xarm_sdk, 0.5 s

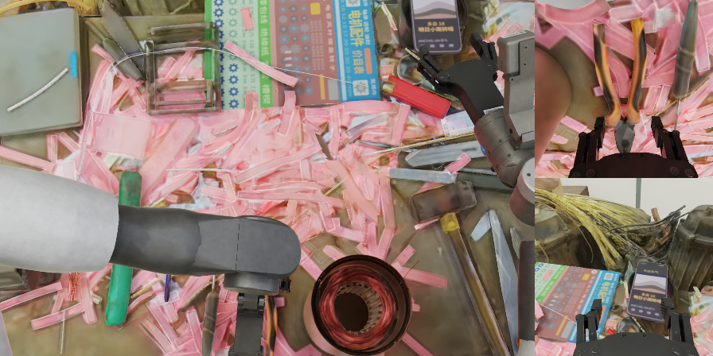R 566 -237 173, 92 22 -33, 22 -97 -2, 70. L 260 47 47, -1 0 -100, 16 99 0, 54. Camera 156 36 1020, 26 -1 -97, -4 -100 0
right.set_servo_cartesian([565.7, -237.2, 172.7, -176.5, -70.4, 9.7])
right.set_gripper_position(822)
left.set_servo_cartesian([259.7, 47.0, 47.3, 179.9, -0.4, 170.5])
left.set_gripper_position(638)

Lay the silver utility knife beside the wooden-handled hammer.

right.set_servo_cartesian([554.0, -258.1, 158.4, -177.4, -61.0, 21.1])
right.set_gripper_position(695)
left.set_servo_cartesian([313.5, 79.4, 92.9, 179.9, 0.3, 170.8])
left.set_gripper_position(649)
